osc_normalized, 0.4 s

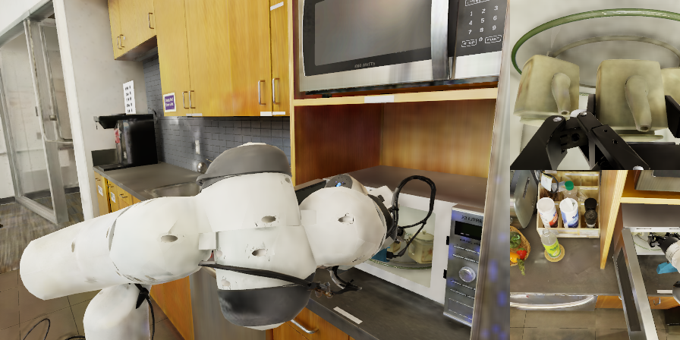R 679 -260 121, 80 -6 -60, 8 100 0, 64. Camera -231 -559 504, 74 65 -19, 65 -76 -4

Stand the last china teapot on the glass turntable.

[0.000, 0.000, 0.000, 0.000, 0.000, 0.000, 0.43]
